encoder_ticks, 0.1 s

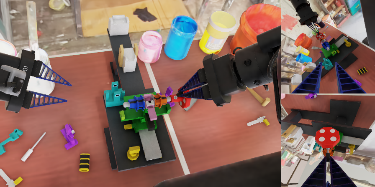R joints -60 -81 59 -128 -84 40 59, 352 -88 283, 27 52 -81, -96 5 -29, 10. L joints -56 72 -49 -66 149 89 -131, 372 196 342, -20 -89 -42, -72 42 -55, 33. Camera 38 198 856, 49 -26 -83, -28 -95 14
1360,1122,2721,593,1091,2504,2720,10,1416,2870,1488,1300,3742,3060,557,33

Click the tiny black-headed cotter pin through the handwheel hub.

1364,1125,2724,596,1096,2500,2716,0,1416,2870,1488,1300,3742,3060,557,32
